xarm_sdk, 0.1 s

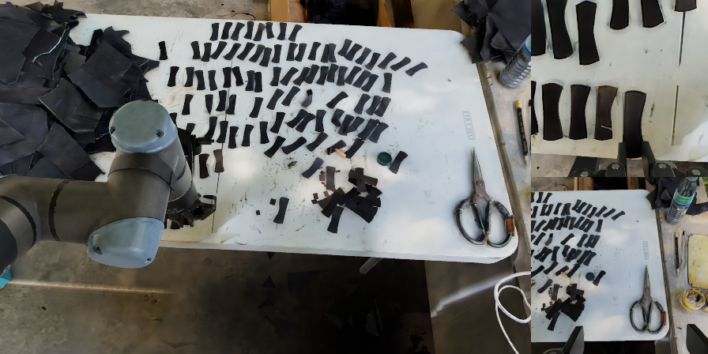R 380 -358 413, 49 0 -87, 0 -100 0, 88. L 388 167 46, -4 0 -100, 7 -100 0, 17. Camera 147 1 753, 43 3 -90, 6 -100 0
right.set_servo_cartesian([379.7, -357.8, 413.4, -179.8, -29.2, -0.2])
right.set_gripper_position(850)
left.set_servo_cartesian([387.7, 167.4, 45.7, -179.8, 2.0, 4.0])
left.set_gripper_position(165)

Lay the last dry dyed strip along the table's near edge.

left.set_servo_cartesian([386.9, 168.1, 41.1, -179.8, 2.1, 4.0])
left.set_gripper_position(1)
